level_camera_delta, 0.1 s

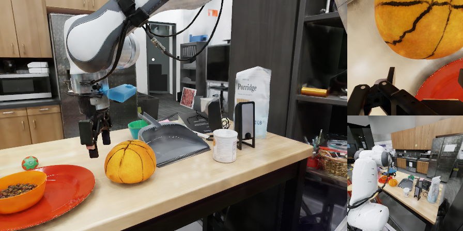R -202 241 570, 6 100 -1, -7 0 -100, 88. Camera 318, 0 24 97, 100 1 0

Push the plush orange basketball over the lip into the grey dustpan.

R512534505501499502500
